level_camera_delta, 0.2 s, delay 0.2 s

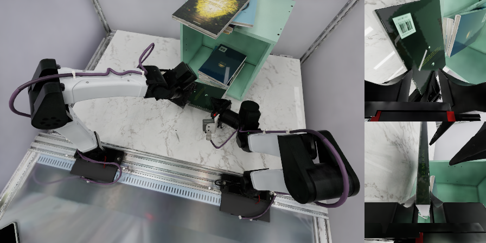R 123 612 377, -73 26 63, -7 -95 31, 17. L 35 578 390, 27 78 56, 47 -61 64, 54. Camera 717, 0 91 42, 100 0 0

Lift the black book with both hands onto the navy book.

R500497502501501501483 L475484458499501503501
